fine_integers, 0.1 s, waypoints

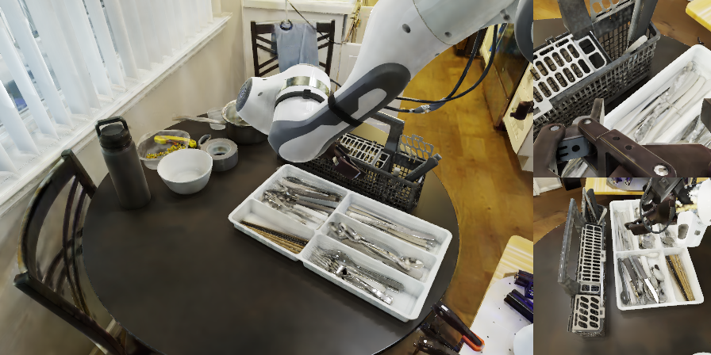R 497 -111 197, -45 -62 -64, -81 58 0, 88. Camera 201 548 742, 51 -57 -64, -76 -65 -1
49651,-11108,19654,10556,-20632,4958,8760

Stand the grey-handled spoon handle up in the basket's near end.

50148,-11474,19153,10477,-20712,4833,8759
